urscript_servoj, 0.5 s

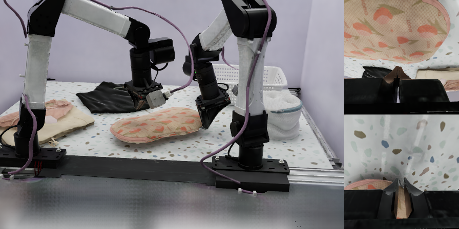R joints 30 94 54 -55 17 107, 228 -191 38, 7 -29 -96, -97 -23 0, 13. L joints -64 102 78 -60 -6 75, 199 28 105, 13 -3 -99, -66 74 -11, 0. Camera -948 -181 547, 92 8 -37, 9 -100 1
servoj([0.5192, 1.6371, 0.9461, -0.9651, 0.2895, 1.8695]) # right
rq_move(217) # right
servoj([-1.1090, 1.7778, 1.3546, -1.0512, -0.1118, 1.3167]) # left
rq_move(255) # left

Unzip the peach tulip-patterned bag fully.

servoj([0.5133, 1.6321, 0.9459, -0.9710, 0.2743, 1.8580]) # right
rq_move(255) # right
